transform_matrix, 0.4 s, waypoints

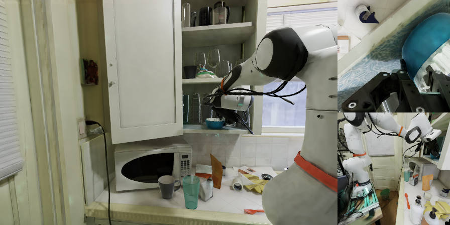R 605 -369 395, 59 -29 -75, 80 34 49, 28. Camera -83 414 569, 86 -50 -10, -50 -86 -2
matrix: -0.115 0.800 0.589 0.605 0.894 0.342 -0.289 -0.369 -0.432 0.494 -0.755 0.395; gripper: 0.028

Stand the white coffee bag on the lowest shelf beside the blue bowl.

matrix: -0.116 0.801 0.587 0.572 0.893 0.343 -0.292 -0.351 -0.435 0.491 -0.755 0.429
